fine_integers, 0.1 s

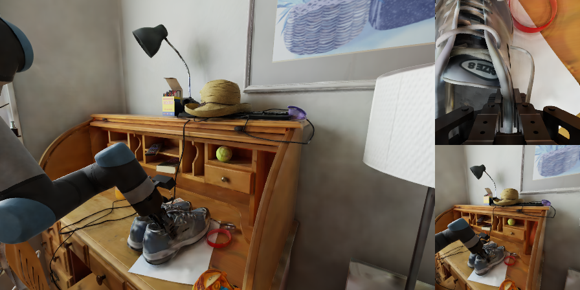R 458 -383 84, 39 -24 -89, -22 -96 16, 9. Camera 124 -753 444, 83 52 -18, 53 -85 1
45811,-38286,8409,28558,-2631,6154,850

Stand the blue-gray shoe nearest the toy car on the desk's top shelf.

45525,-38467,9371,28569,-2628,6160,8
